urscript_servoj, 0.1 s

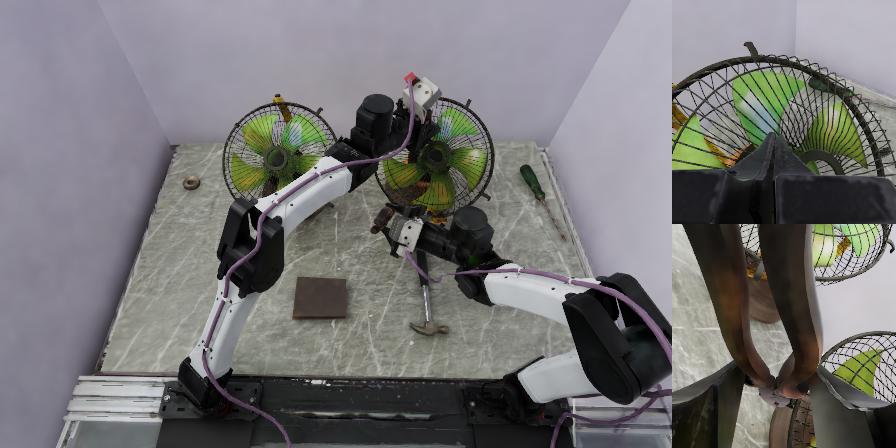R joints 28 82 32 44 -32 -50, 334 -52 186, 49 86 -9, 63 -28 72, 46. L joints -39 132 121 7 16 2, 500 -159 285, 57 -82 -5, -82 -57 -2, 0. Camera -162 24 872, 57 4 -82, 2 -100 -3
servoj([0.4913, 1.4284, 0.5575, 0.7620, -0.5645, -0.8639]) # right
rq_move(122) # right
servoj([-0.6774, 2.2979, 2.1136, 0.1142, 0.2855, 0.0354]) # left
rq_move(255) # left

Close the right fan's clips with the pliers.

servoj([0.4841, 1.4358, 0.5550, 0.7956, -0.5556, -0.8718]) # right
rq_move(255) # right
servoj([-0.6819, 2.3129, 2.1071, 0.0427, 0.2802, 0.0409]) # left
